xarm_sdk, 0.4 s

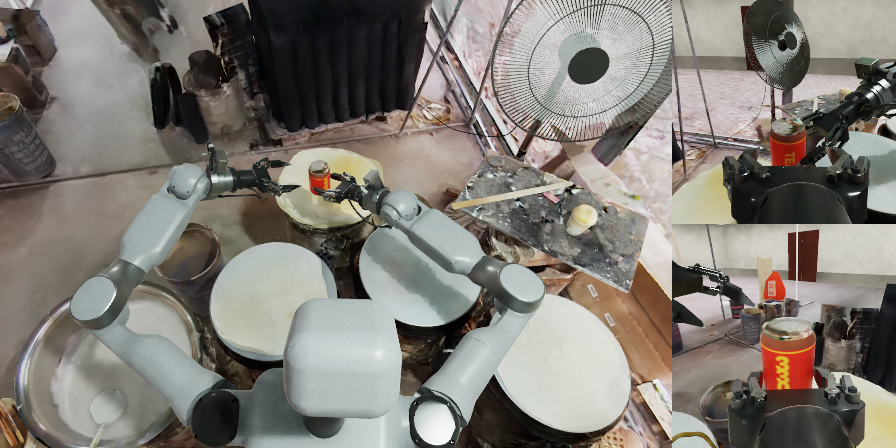R 686 53 1023, 55 76 -34, 81 -59 0, 63. L 649 126 1095, 40 -85 -34, -90 -43 0, 87. Camera -127 -36 2014, 55 3 -83, 4 -100 -1
right.set_servo_cartesian([686.2, 52.9, 1023.0, -179.6, -70.0, 53.7])
right.set_gripper_position(614)
left.set_servo_cartesian([649.4, 126.4, 1095.3, -179.5, -70.0, -65.2])
left.set_gripper_position(841)

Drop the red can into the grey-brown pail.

right.set_servo_cartesian([679.2, 65.7, 1027.5, -179.5, -70.0, 53.8])
right.set_gripper_position(212)
left.set_servo_cartesian([649.6, 126.5, 1095.3, -179.6, -70.0, -65.1])
left.set_gripper_position(850)
